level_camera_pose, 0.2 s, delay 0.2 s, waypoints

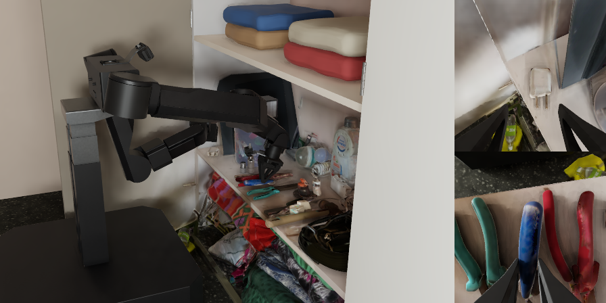R 130 768 1815, -32 94 -8, -23 0 97, 21. L -85 713 2098, 11 65 76, 99 -1 -13, 58. Camera 802, 0 34 94, 100 0 0
R532692704468594492477500597021 L479678775511565576599499487058

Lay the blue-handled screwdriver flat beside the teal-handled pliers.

R532694703468594491477501597000 L479678775511565576599499486059
